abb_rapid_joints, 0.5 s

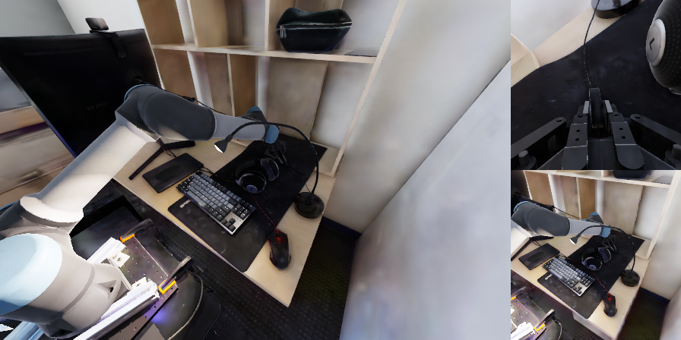R joints -186 -27 53 -111 -138 123, 808 -132 37, -13 -73 -67, -83 45 -33, 15. Camera 170 -418 554, 61 44 -65, 58 -81 0
MoveAbsJ [-185.9,-26.9,52.7,-110.9,-137.7,122.6], vmax, fine, tool0;
g_MoveTo 15.5;

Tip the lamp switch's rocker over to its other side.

MoveAbsJ [-184.3,-29.1,52.5,-106.7,-137.6,124.8], vmax, fine, tool0;
g_MoveTo 36.4;
